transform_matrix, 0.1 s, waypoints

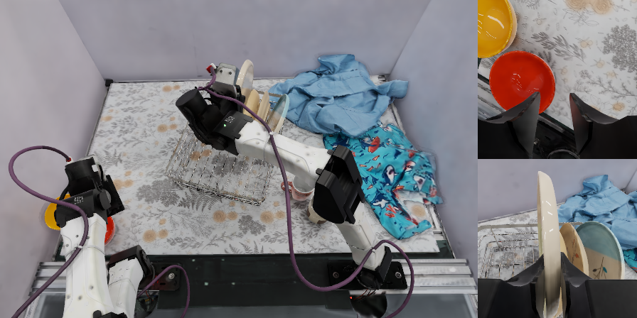R 422 32 266, 91 -41 -11, -40 -91 9, 13. L 159 402 115, 43 39 -82, 51 -85 -14, 36. Camera -128 22 849, 52 2 -86, 0 -100 -2
right matrix: 0.133 -0.397 0.908 0.422 0.040 -0.913 -0.405 0.032 0.990 0.091 -0.105 0.266; gripper: 0.013
left matrix: 0.748 0.508 0.427 0.159 0.356 -0.851 0.387 0.402 0.560 -0.138 -0.817 0.115; gripper: 0.036

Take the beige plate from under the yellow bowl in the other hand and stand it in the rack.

right matrix: 0.134 -0.399 0.907 0.424 0.056 -0.911 -0.409 0.033 0.989 0.106 -0.100 0.252; gripper: 0.000
left matrix: 0.744 0.509 0.433 0.159 0.355 -0.850 0.389 0.407 0.566 -0.135 -0.813 0.096
